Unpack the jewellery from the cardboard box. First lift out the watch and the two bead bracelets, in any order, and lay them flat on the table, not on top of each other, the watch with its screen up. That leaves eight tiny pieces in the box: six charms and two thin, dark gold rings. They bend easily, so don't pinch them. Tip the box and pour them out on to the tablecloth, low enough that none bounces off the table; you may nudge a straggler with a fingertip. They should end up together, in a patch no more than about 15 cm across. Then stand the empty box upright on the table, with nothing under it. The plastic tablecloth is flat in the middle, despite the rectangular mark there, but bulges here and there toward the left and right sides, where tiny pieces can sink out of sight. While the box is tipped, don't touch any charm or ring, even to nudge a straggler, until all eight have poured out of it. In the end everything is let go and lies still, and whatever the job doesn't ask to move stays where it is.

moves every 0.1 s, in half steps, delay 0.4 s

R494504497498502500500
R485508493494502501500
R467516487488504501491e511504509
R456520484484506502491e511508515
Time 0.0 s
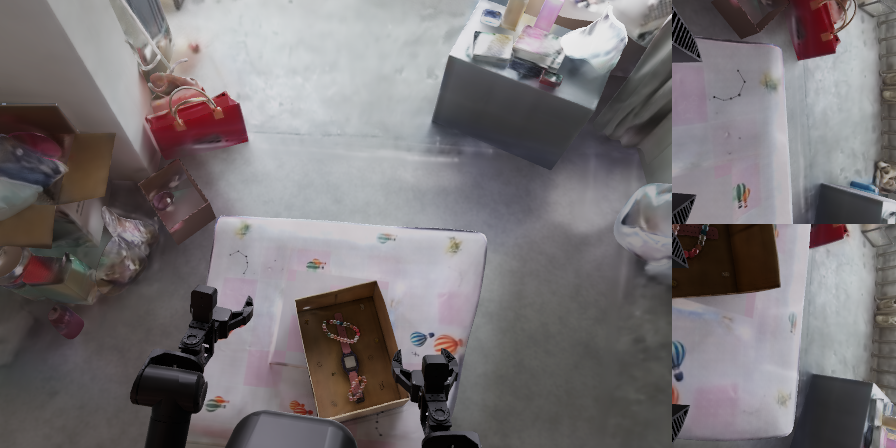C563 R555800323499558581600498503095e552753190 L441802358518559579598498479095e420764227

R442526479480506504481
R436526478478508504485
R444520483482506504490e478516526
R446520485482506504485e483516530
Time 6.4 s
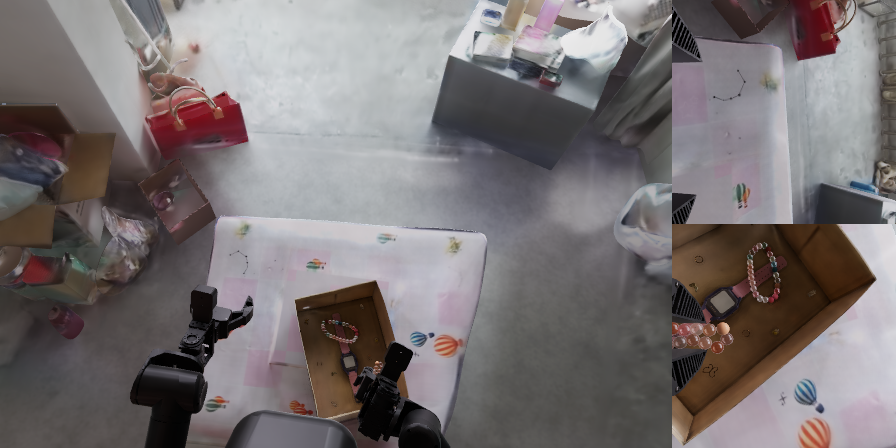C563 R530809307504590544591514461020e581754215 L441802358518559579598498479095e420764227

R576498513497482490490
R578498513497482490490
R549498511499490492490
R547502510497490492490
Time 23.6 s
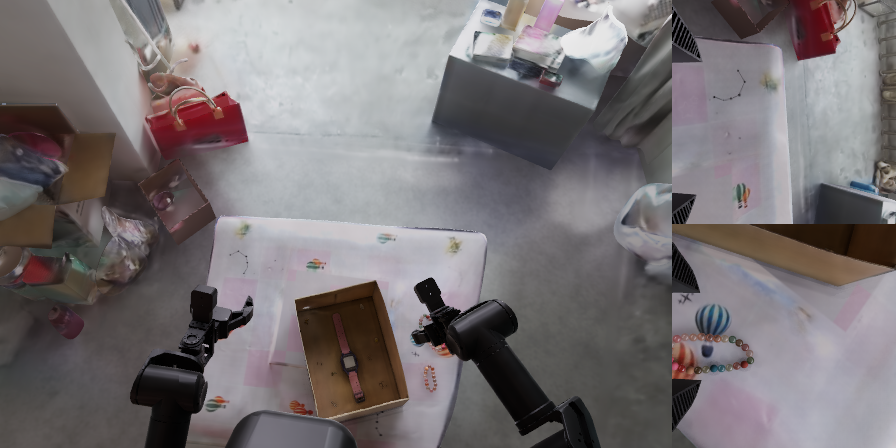C563 R564821339493594532589492544065e598736255 L441802358518559579598498479095e420764227

R440498480500502504500
R429500475501500506500e480520496
R435504476e482516498
R433508472498500502500
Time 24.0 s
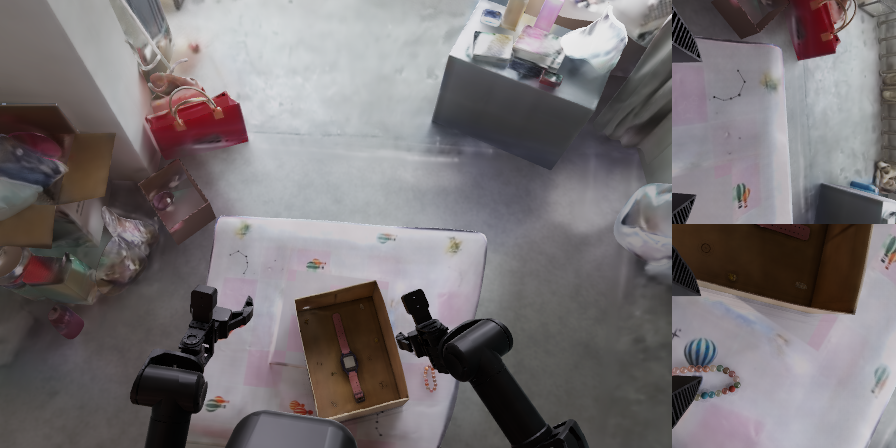C563 R554816335492592539591491540062e596741248 L441802358518559579598498479095e420764227

R425508471497500506500
R429512473
R431514474498502502500
R435516472496500502500
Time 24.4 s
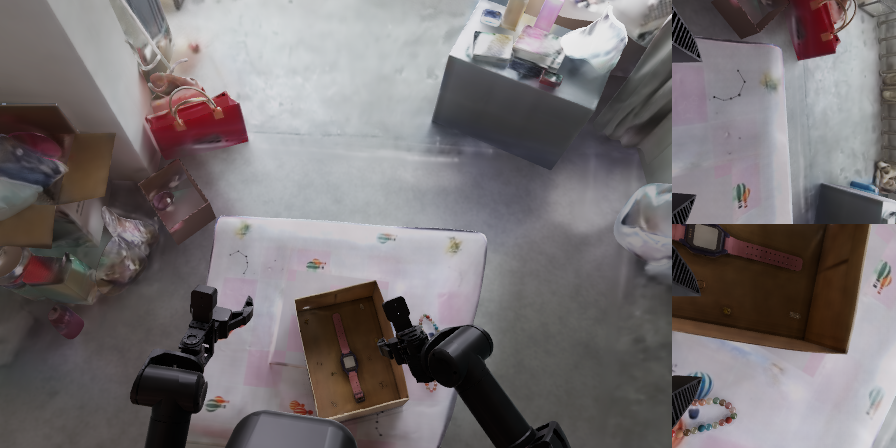C563 R540817331490591539592493539062e591746247 L441802358518559579598498479095e420764227

R441530475492502503500e473514509
R450546479490506501500e469514513
R464538483492504501500
R475544486492506499500
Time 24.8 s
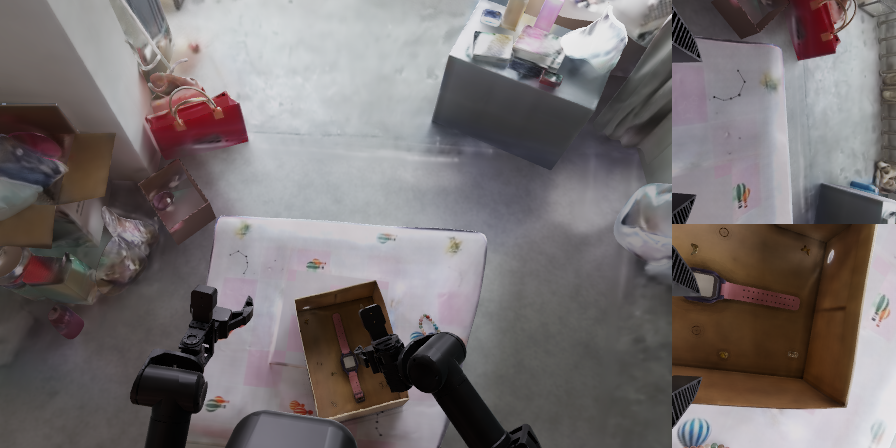C563 R526819326488592538592496539062e583752247 L441802358518559579598498479095e420764227

R485554493490508497500
R481554488488506499500
R492532497494504499500
R494526497494504499500
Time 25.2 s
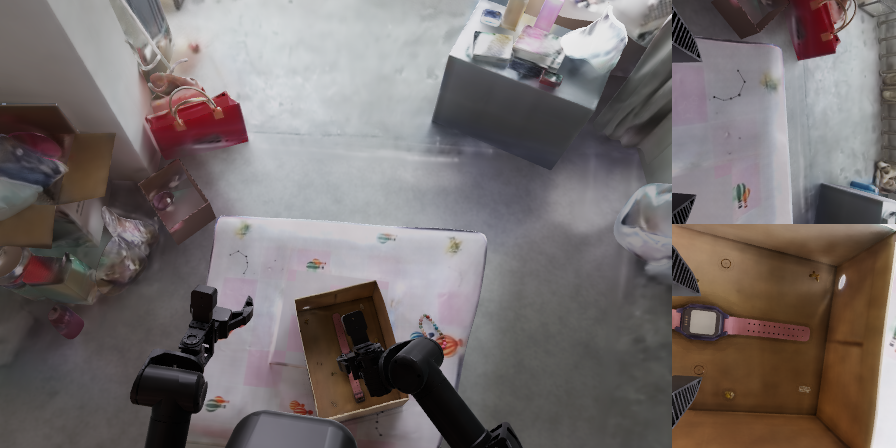C563 R519827323489594534594498535062e577755248 L441802358518559579598498479095e420764227

R494526499494504499500
R494526499494502499500
R496522498
R496518498498502500500
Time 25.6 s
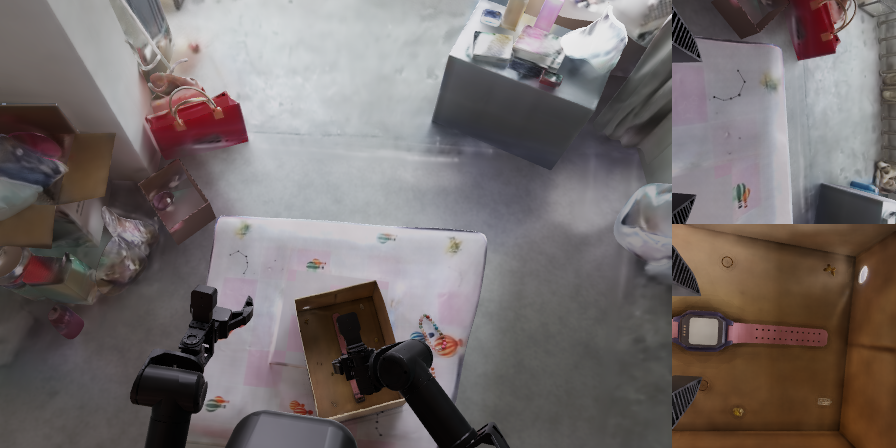C563 R516835322491596528595499531062e572756250 L441802358518559579598498479095e420764227

R496514496
R496514496496502500500
R496516496
R496514498496502498500
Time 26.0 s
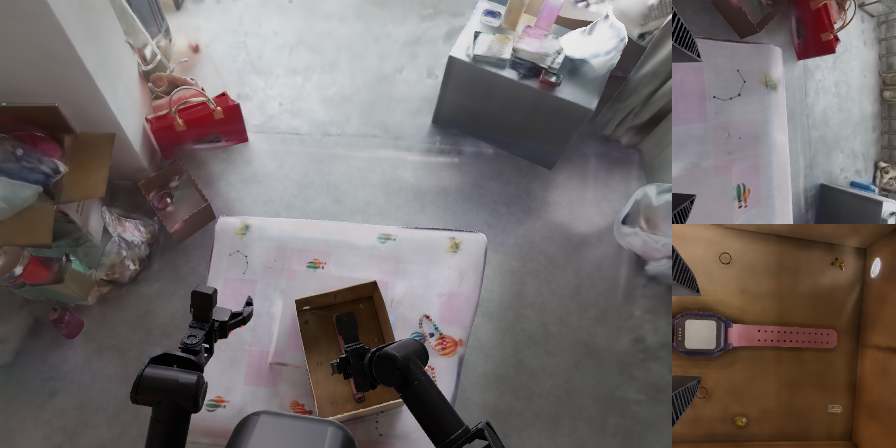C563 R516839322493596526596500529062e569757251 L441802358518559579598498479095e420764227

R498508498
hold
hold
hold
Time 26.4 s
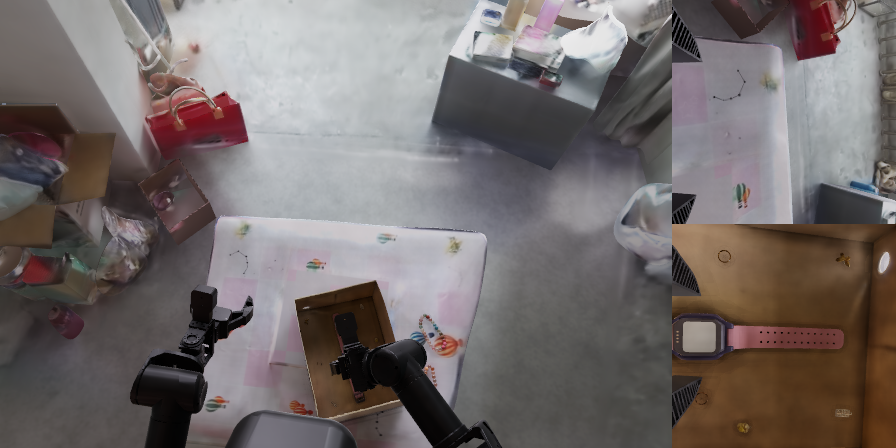C563 R515842321493597523596500528062e568757252 L441802358518559579598498479095e420764227

hold
R500510500504500502500
R500520502506500503500
R503534494508500503500
R504542496512502503500
R503530490506502501489
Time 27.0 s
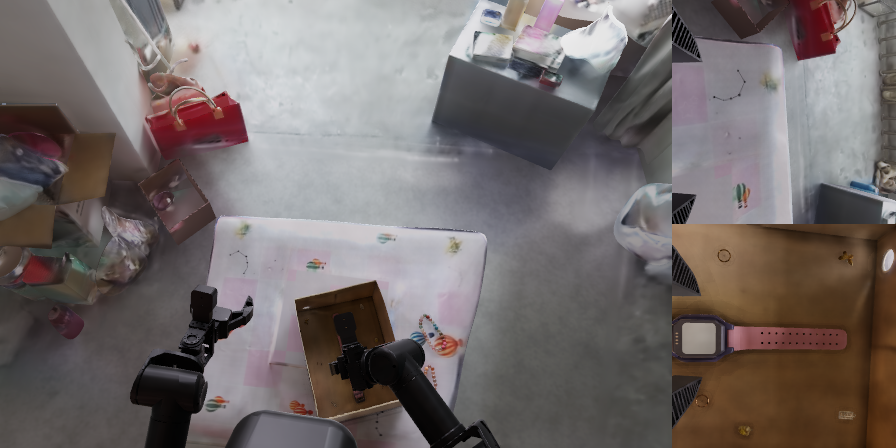C563 R515843322493597525596500527062e568757251 L441802358518559579598498479095e420764227

R501514488500500500489
R500500498500500500463
R502498496500500500468
R502498496500500500460
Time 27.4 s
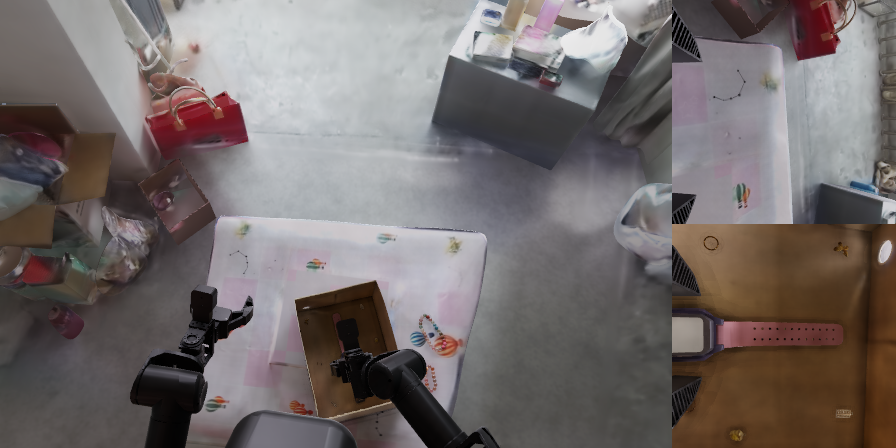C563 R515849321492595531596500526060e569758249 L441802358518559579598498479095e420764227

R502498498500500500460
R502488500500500500460
R502478500500500500460
R498450500504500502490
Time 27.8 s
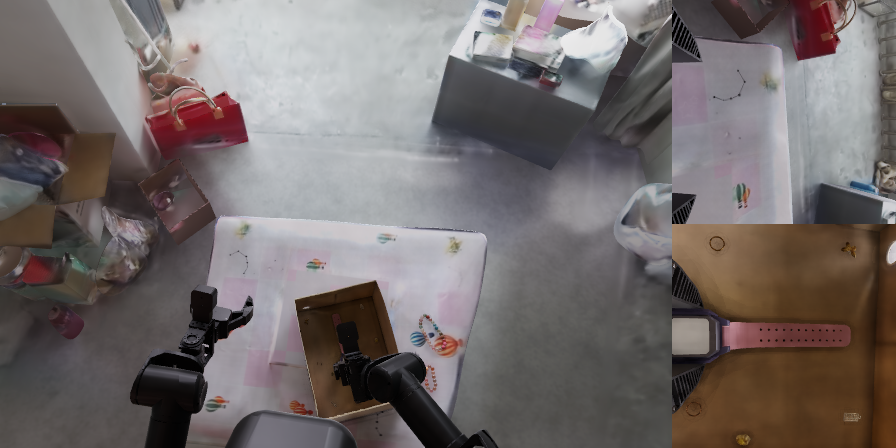C563 R515849321492595531596500526042e569758248 L441802358518559579598498479095e420764227

R494424499
R486404497506500503490
R480394500510500503490
R480392496510500503490
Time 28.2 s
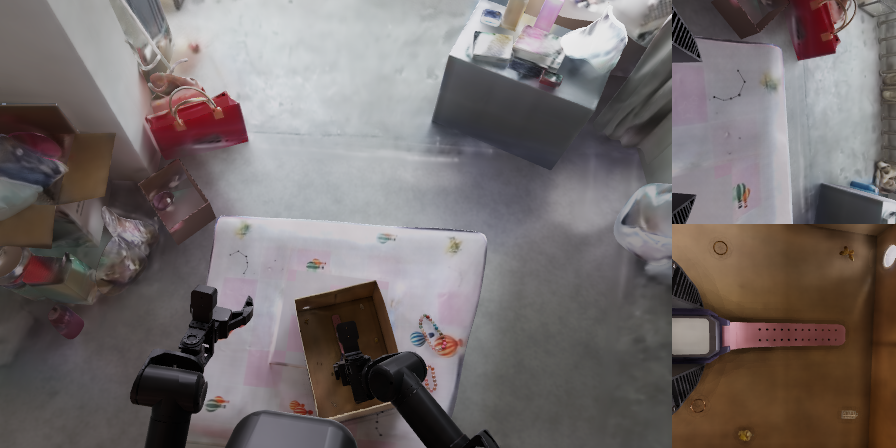C563 R515844321492595531596500527042e570758247 L441802358518559579598498479095e420764227

R478392496511500505490
R476392498511500505490
R478394496508500503490
R482418498506500503490
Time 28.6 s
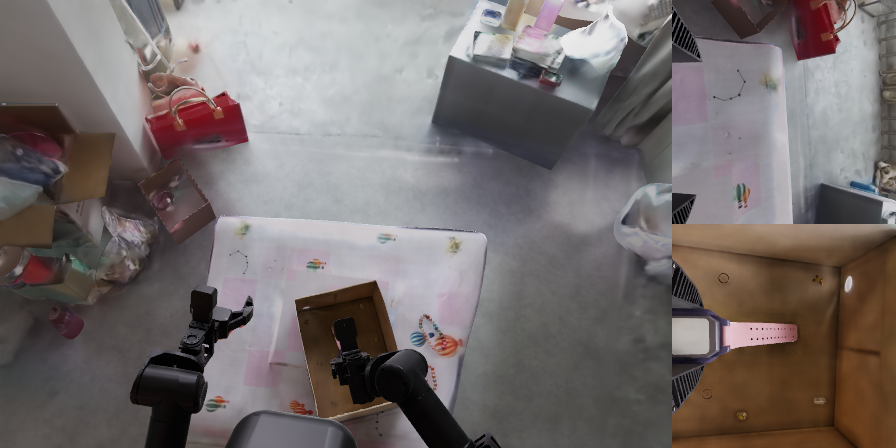C563 R512824319491593535596499527042e571758244 L441802358518559579598498479095e420764227

R488442501506500503490
R496472502e519490512
R498490502e521490510
hold
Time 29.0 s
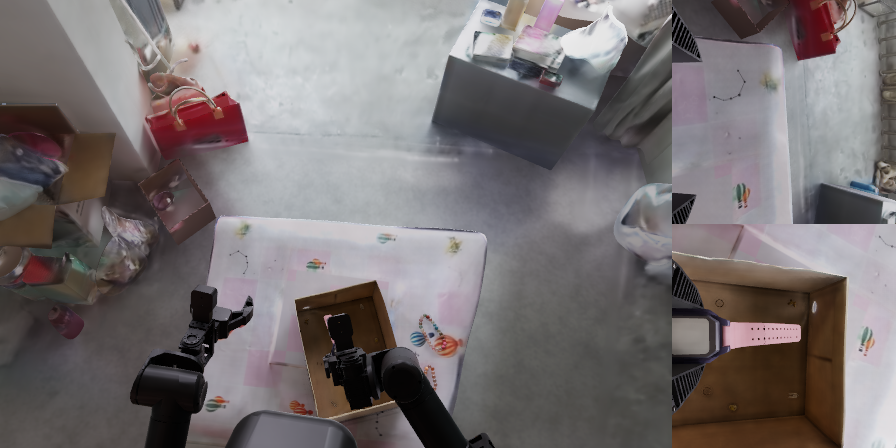C563 R508804318489591540596500527042e570759243 L441802358518559579598498479095e420764227

R496498498
hold
hold
hold
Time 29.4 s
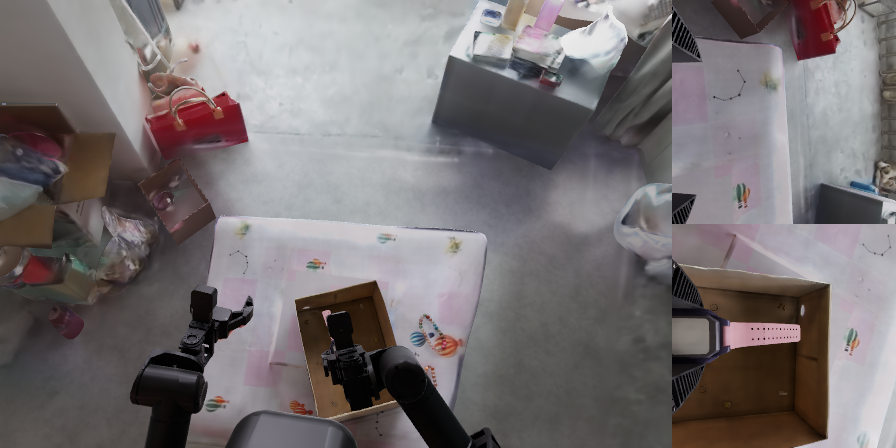C563 R508801318488590542596500527042e571758244 L441802358518559579598498479095e420764227

hold
R490500497500498500490
R481500494500494500490
R459500488500488500490
R444500485500484498490e493494535
R432500480498482498490e492492543
